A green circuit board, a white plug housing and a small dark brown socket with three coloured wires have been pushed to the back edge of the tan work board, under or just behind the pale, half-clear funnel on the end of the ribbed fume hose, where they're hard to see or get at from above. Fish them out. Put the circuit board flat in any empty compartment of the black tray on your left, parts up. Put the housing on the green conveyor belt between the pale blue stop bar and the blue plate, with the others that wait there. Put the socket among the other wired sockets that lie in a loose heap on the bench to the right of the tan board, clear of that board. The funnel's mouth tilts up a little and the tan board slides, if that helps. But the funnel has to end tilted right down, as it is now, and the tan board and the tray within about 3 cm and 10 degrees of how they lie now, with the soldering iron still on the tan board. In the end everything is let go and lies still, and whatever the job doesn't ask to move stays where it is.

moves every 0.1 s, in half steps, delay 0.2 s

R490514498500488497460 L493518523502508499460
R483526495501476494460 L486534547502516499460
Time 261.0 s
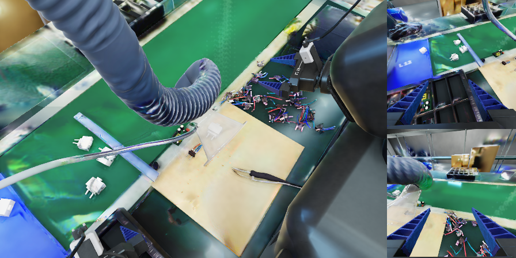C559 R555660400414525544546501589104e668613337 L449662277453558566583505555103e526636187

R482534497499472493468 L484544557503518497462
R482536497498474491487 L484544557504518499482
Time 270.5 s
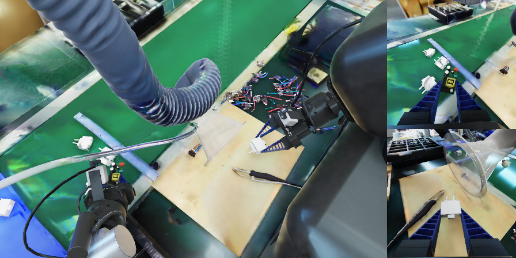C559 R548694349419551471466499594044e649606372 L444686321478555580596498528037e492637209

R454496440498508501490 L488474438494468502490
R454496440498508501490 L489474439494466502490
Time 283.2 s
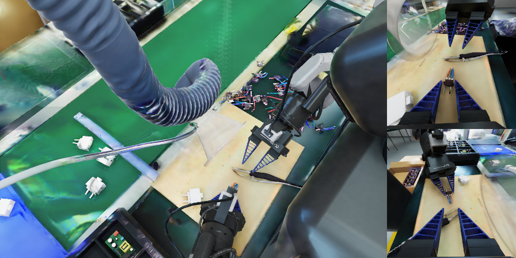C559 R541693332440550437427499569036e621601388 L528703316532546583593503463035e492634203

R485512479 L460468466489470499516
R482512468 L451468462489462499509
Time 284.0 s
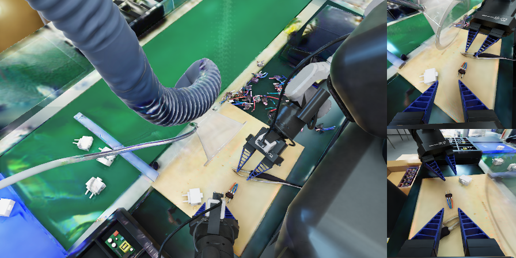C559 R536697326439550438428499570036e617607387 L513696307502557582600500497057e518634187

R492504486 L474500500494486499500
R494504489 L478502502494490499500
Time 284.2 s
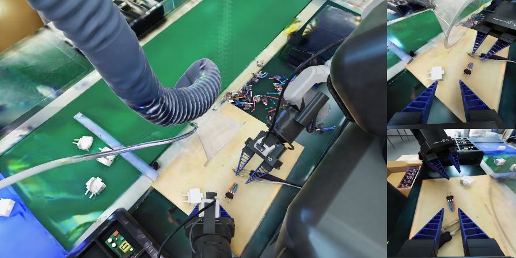C559 R535698324439550438428499570036e617609387 L510696306497558581600500503058e521635187

R495502491 L481500502497492500500
R495502494 L484500503498492501500
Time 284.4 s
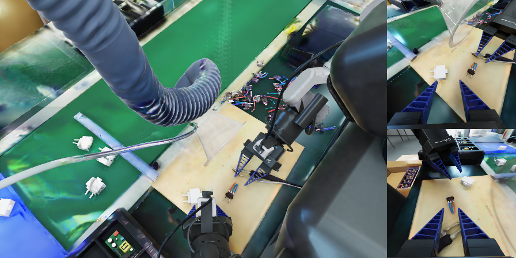C559 R535698323439550438428499570036e616609387 L508696306495560580600499507058e523636188

R495502494 L486500501498494501500
R495502494 L490500500499494498500
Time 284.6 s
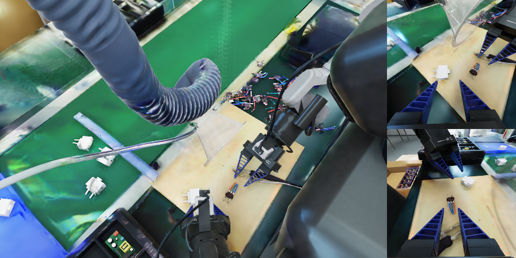C559 R534698323440550438428499570036e616610387 L507696307493560580600500509058e524637188

R497502493 L488500502497494500500
R497502493 L488500502
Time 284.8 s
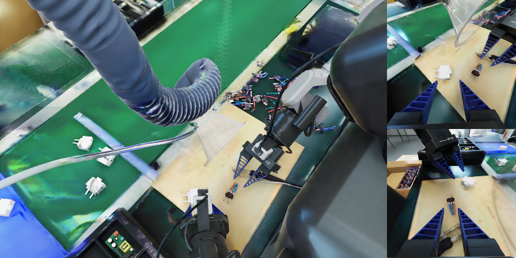C559 R534699323439550438428499570036e616610387 L506696306491561579599500511058e525638189

R498500494 L490500500500496500500
R497500497 L493500501
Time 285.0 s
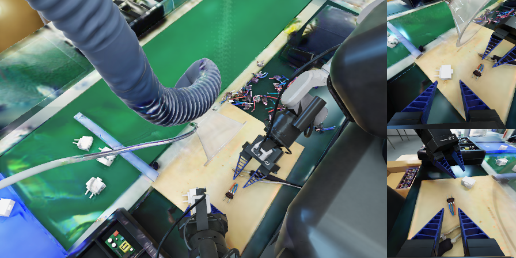C559 R534699322439550438428499570036e615611387 L505696307490561578599500512058e526638190

hold
hold
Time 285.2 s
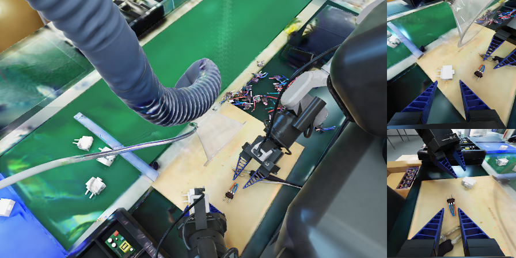C559 R534699322439550438428499570036e615611387 L504696307490561579599500513058e526639190

hold
hold
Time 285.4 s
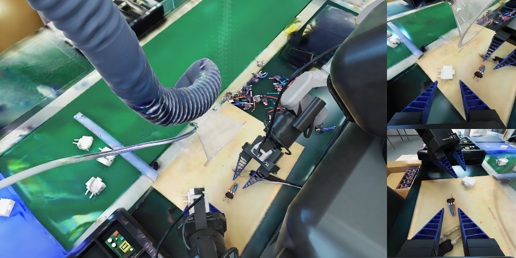C559 R533699321439550438428499570036e614612386 L504697307489561578599500513058e526640191

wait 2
R484514480 L495518522
R467528460 L491534546
R473524463 L494528543
R482516481 L497518528
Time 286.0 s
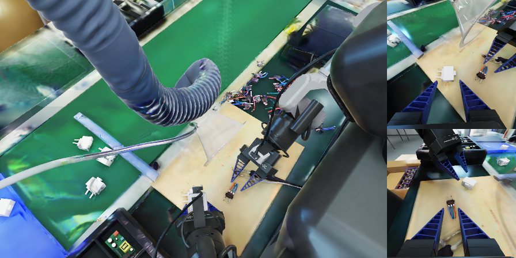C559 R529702317440550438428499569036e612616385 L503700312489561578599500514058e525643195

R486514489 L499516521
R492508491500498500463 L502510512500502500460
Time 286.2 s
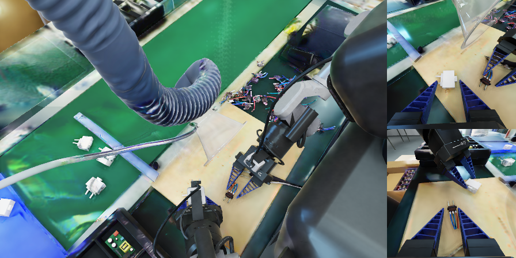C559 R528703316440550438428499570036e610618385 L502702314489561578599500514058e525645197

R499504498500498500463 L503502503500502500460
R501502502500500500476 L501498502500502500460
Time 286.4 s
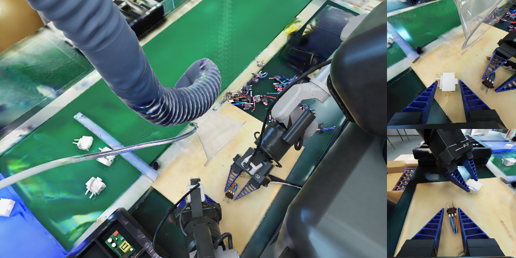C559 R527704314440550438428499569024e609619384 L502703315489561578599500514044e524646198

R503502500500500500476 L503498503500502500460
R502502499500500500476 L503498503500500500460
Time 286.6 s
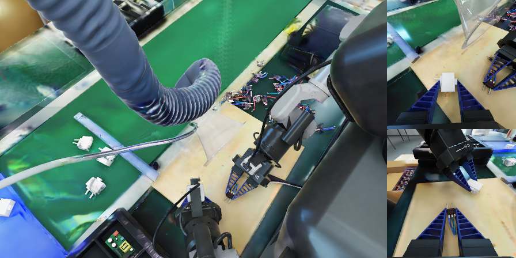C559 R527704314440550438428499569024e609619384 L502703315490562578599500513043e524646198

R503502500 L504500502500500500460
R505488503 L503486500
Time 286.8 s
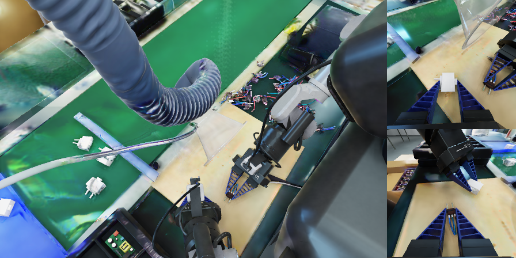C559 R527704314440550438428499569024e609619384 L502703315490562578599500513043e524646199

R508476507 L502472496
R510454510 L499450493
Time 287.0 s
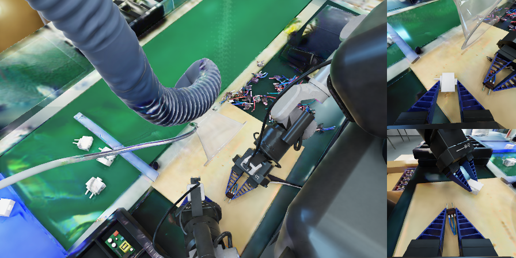C559 R528703315440550438428499569024e609617385 L503701315490562578599500513043e524646198

R513440513 L500436490
R509460508 L499456496
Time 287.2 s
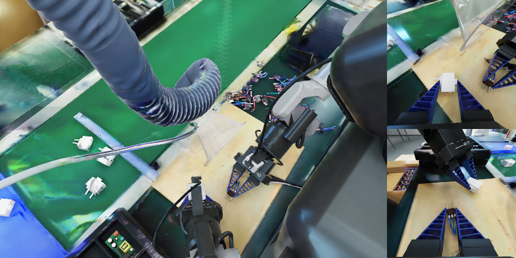C559 R529698316440550438428499569024e611613386 L503696314490562578599500513043e524645197

R503486500 L498484501
R500496497
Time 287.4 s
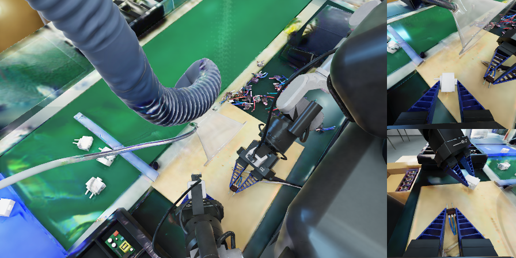C559 R530695317440550438428499569024e612611387 L503692314490561578599500513043e524644196

hold
hold
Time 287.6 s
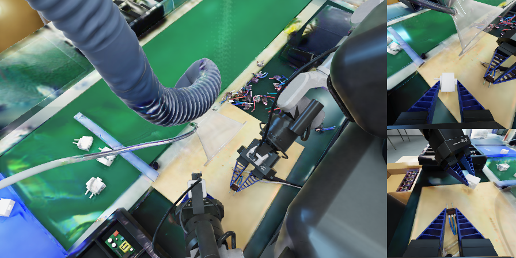C559 R530695317440550438428499569024e612610387 L503692314490562578599500513043e524644196

hold
hold
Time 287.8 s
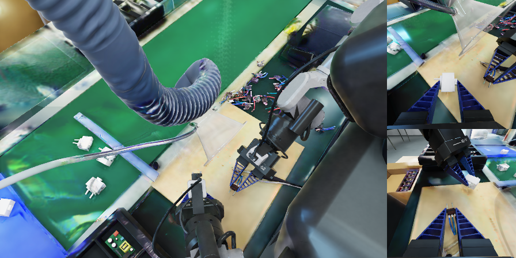C559 R529695317440550438428499569024e613610387 L503692314490562578599500513043e524644196

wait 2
R518500522500506500490 L474490493500492500490
R534498545500512500490 L447482489500486500490
R544498554499516498490 L435476486501482502490
R541496554500514500490 L435476486501482502490
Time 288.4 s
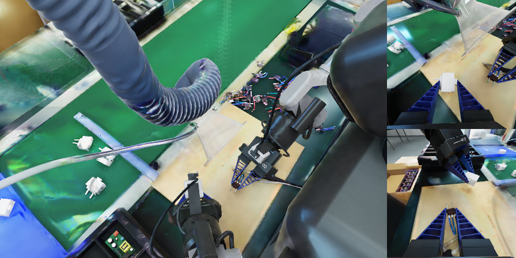C559 R534695323436550441432499573024e619608387 L496690313485562577598500520043e523644196

R541496554500514500490 L436478485500482500490
R541496554500516500490 L436480485498482501490
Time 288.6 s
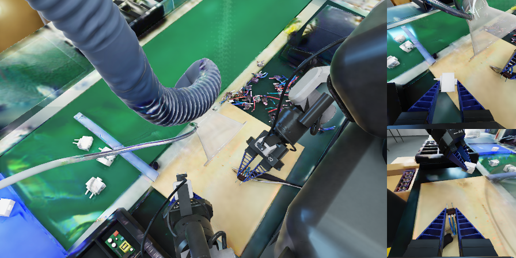C559 R537694328434550444435499576024e624606386 L491688312480561577597500525043e523644196

R541496554500516500490 L434478489500482503490
R541496554498514501490 L434480492501482502490
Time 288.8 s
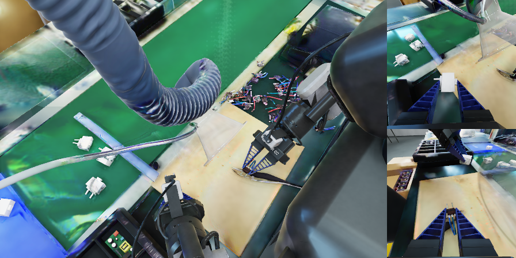C559 R542694335431550449440499580024e631604384 L483686309474562574594500533043e522644197

R541498557500516500490 L432484493500484500490
R542502561502516499490 L431490494500484500490
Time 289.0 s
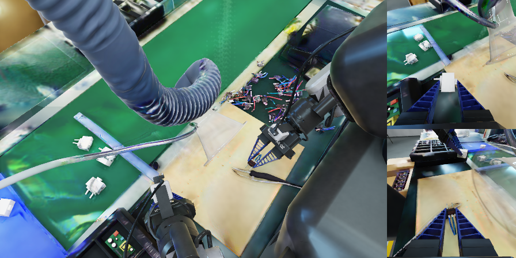C559 R545693338429549451443499582024e635602383 L478684309470561573593500537043e521645198

R539500561500516500490 L428492494500484500490
R537500565500516500490 L431494494500484500490
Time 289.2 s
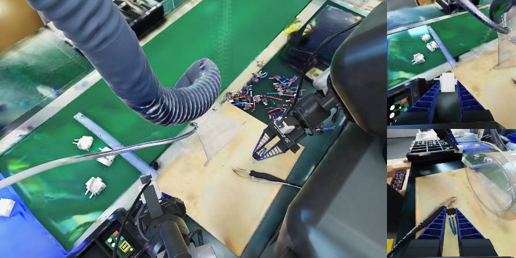C559 R550693344426550455448499585024e639599381 L471683308466561571591500543043e518645199

R536502564500518500490 L429496498498484501490
R534502565502518499490 L430500500500484500490
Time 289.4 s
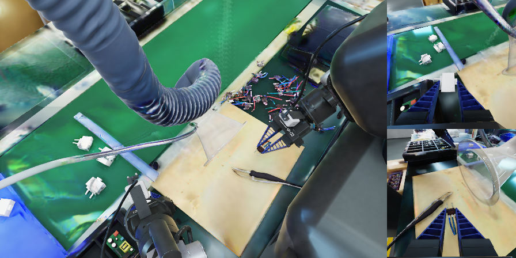C559 R554693352423549460454500589024e642597380 L462682308461562569587500549043e515646202

R534502565502516499490 L429500498500484500490
R531500567503516500490 L429500498500484500490
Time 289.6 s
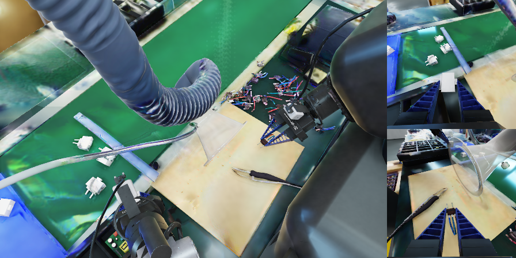C559 R557693359420550465460500592024e644595379 L455682308458562566584500554043e513647204

R530502569502518499490 L429500501500486500490
R530502566500518500490 L430502500498486501490
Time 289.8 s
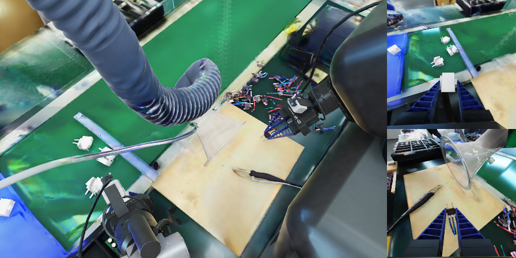C559 R559692364419550469464499593024e645594378 L449682308455562565582500557043e511648207

R528502567500518500490 L431504504500484500490e481512541
R530502569502518499490 L432506508500486500490e482512545
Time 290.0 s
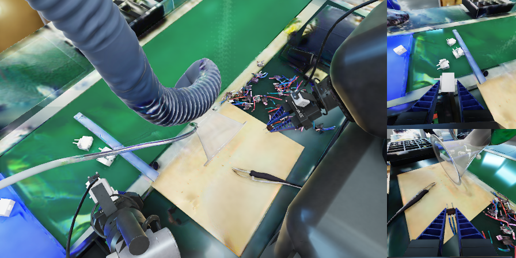C559 R563692372417550476472500596024e646593378 L441683308451562561578500563043e508649211

R525502570502518499490 L433512516500488500490
R522502569502520499490 L434514520498488501490
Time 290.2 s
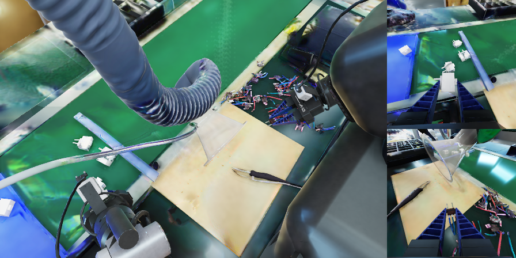C559 R565692379415550481478500598024e646592378 L434683309448562559575500566043e506650215

R517504571501520502490e509510492 L440518528500490500490
R514506571501520502490e509514492 L446520536500490500490
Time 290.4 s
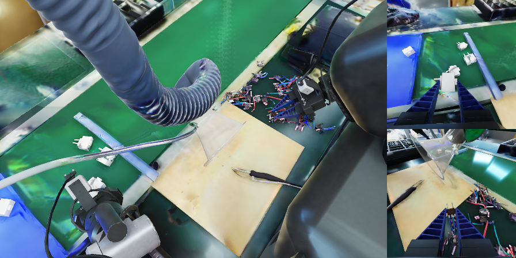C559 R567693384415550486484500599024e646592377 L429684310446562557572500569043e504650219

R507508572502522499490 L452528539500492500490
R499508572502522499490 L457528545500496500490
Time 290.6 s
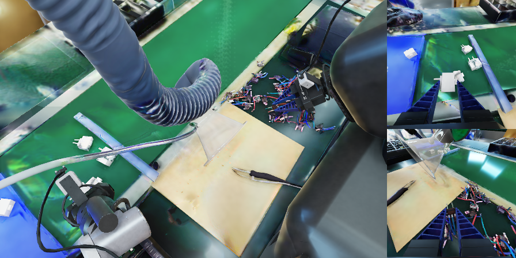C559 R568693391414550492491499600024e647593377 L423686313443562555570500572043e501650225

R491510572503522500490 L457530545498496501490
R487512573503524500490 L459530548498496501490
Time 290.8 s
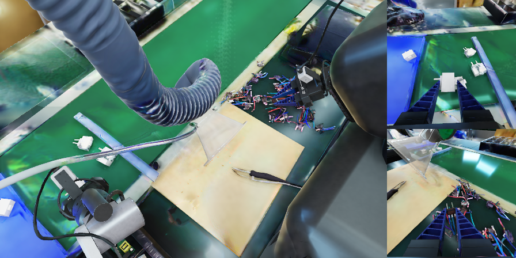C559 R569694398414550500499500600024e647595377 L418689318442561554568500573043e499650231

R483512571501522502490 L462534546499496498490
R481514569500522500490 L460536543499494498490
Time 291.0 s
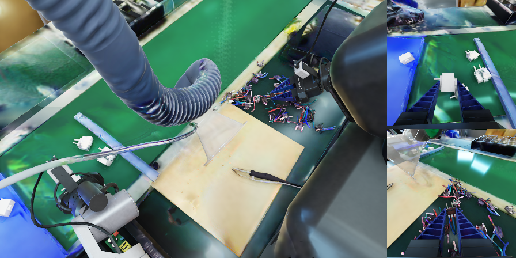C559 R567696407414550509510499600024e647598377 L413692324441561553567500574043e496649238

R478530556502516499490 L467546532
R474544541503508500490 L476558527
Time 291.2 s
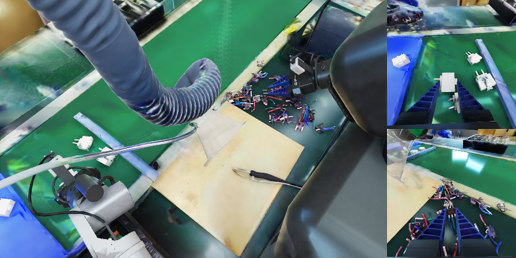C559 R565698414415550515517499599024e645601377 L408696328440561552565500576043e494647244

R486538521 L488550510
R498524510 L497528503
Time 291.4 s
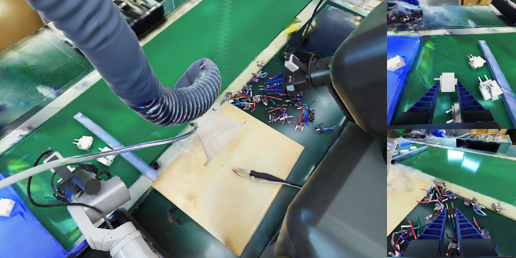C559 R562702417415550517519499598024e643606377 L406701330440561551565500576043e493646248

R501512502500500500514 L500512500498500501518
R500504500500500500513 L503504500500502500518
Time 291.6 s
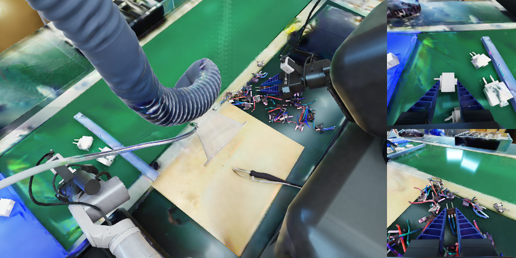C559 R562704418415550518520498598024e642608377 L406704330440562551565500576044e493646249

R501500502500500500511 L501500502500502500516
hold
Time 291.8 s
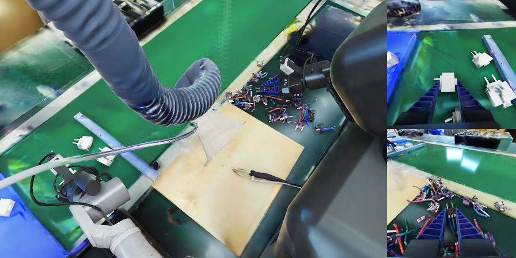C559 R562704418415550518520499598035e642608377 L406704331440562551565500576059e493646249

hold
hold
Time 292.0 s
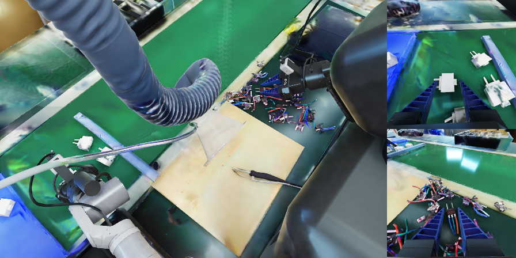C559 R562704418415550518520499598036e642608377 L406704331440562551565500576060e493646249

hold
R507476499500498500516 L511474491500500500523
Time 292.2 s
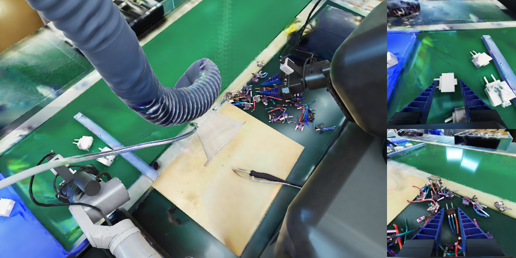C559 R562704418415550518520499598036e642608377 L406704331440562551565500576060e493646249

R515452496500500500516 L521446481500500500523
R529426492500500500540 L525424474501500502534
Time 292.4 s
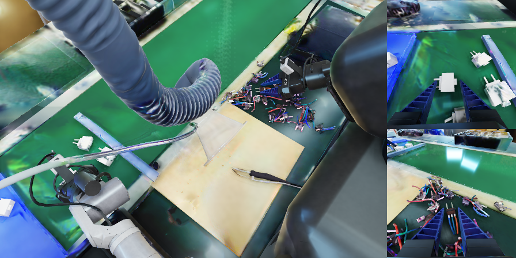C559 R563703418415550517519498598042e643606377 L407702330441562551565500576069e493646248

R537416485500500500532 L530418471501500502522
R524448491500500500519 L519450482501500502512
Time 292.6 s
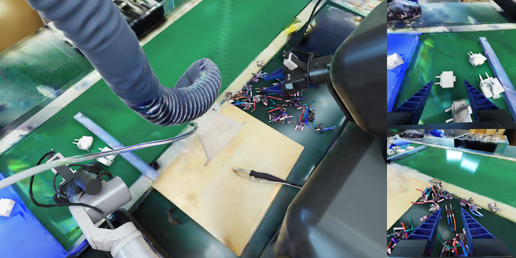C559 R566695418415550518519498598063e645599377 L410695328441562551565500576091e494648244

R505488491 L503482495
R501502494
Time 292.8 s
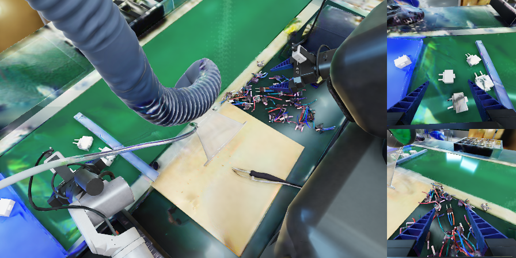C559 R569688417415550518519497598082e647593377 L412689326440561552566501575103e495648241

R502502496
R502502496
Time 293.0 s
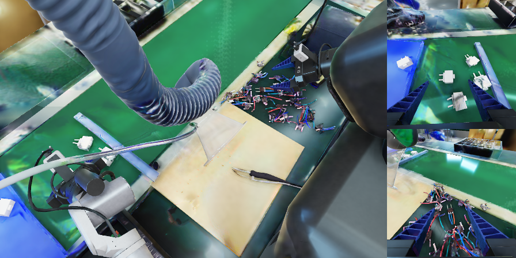C559 R569688417415550518519498598082e647592377 L412689326440561552566501575103e495648240

hold
hold
hold
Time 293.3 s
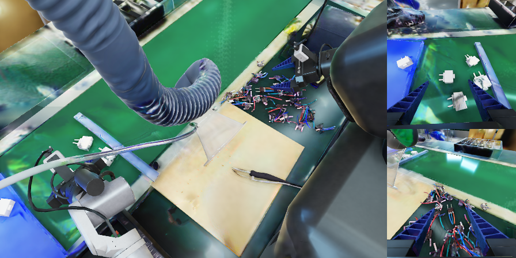C559 R569689417415550518519498598082e647592377 L412689326440561552566500575103e495648240

hold
hold
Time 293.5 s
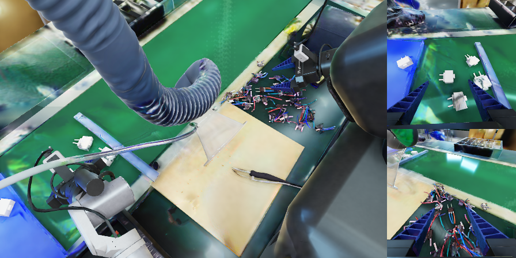C559 R569689417415550518519498598082e647592377 L412689325440561552566500576103e495648240

hold
hold
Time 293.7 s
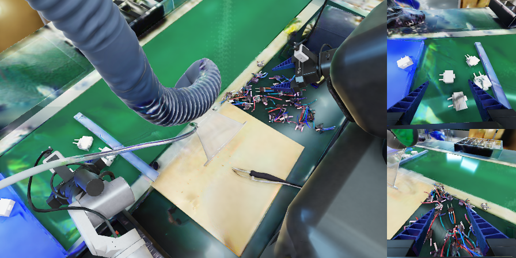C559 R569689417415550518519498598082e647592377 L412689325440561552565500576103e495648240

hold
hold
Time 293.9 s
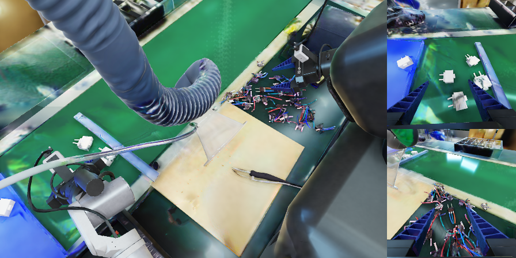C559 R569689417415550518519498598082e647592377 L412689325440561551565500576103e495648240

hold
hold
